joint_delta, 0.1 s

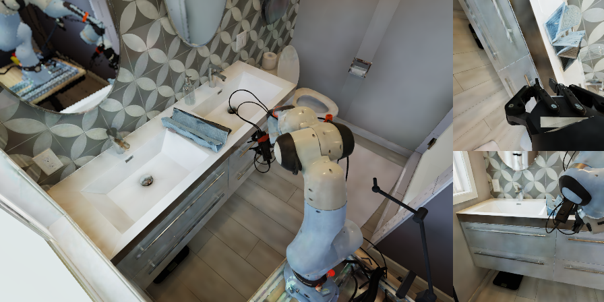R joints -18 24 -17 -122 94 139 -10, 585 -287 6, 71 23 -67, 71 -27 66, 30. Camera -9 426 1043, 48 -43 -76, -67 -74 0

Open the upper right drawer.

R514595489595441556415499
